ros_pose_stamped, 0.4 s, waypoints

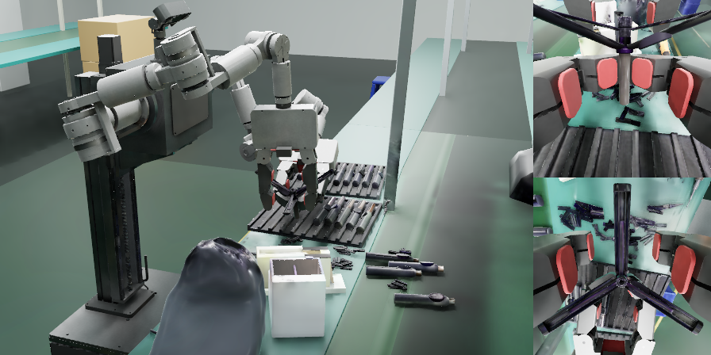R 436 -92 167, 4 7 -100, -99 -16 -6, 103. L 431 -21 130, 8 -91 -41, -100 -5 -8, 2. Camera 935 -1681 852, -32 88 -34, 94 34 0
right_pose: {position: {x: 0.4363, y: -0.0919, z: 0.1667}, orientation: {x: -0.761, y: 0.647, z: 0.005, w: 0.040}}
right_gripper: {position: 0.1027}
left_pose: {position: {x: 0.4309, y: -0.0210, z: 0.1299}, orientation: {x: 0.594, y: -0.593, z: 0.415, w: 0.351}}
left_gripper: {position: 0.0024}

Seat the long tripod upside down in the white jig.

right_pose: {position: {x: 0.4367, y: -0.0897, z: 0.1640}, orientation: {x: -0.762, y: 0.647, z: 0.002, w: 0.037}}
right_gripper: {position: 0.0717}
left_pose: {position: {x: 0.4311, y: -0.0209, z: 0.1300}, orientation: {x: 0.594, y: -0.593, z: 0.415, w: 0.351}}
left_gripper: {position: 0.0000}
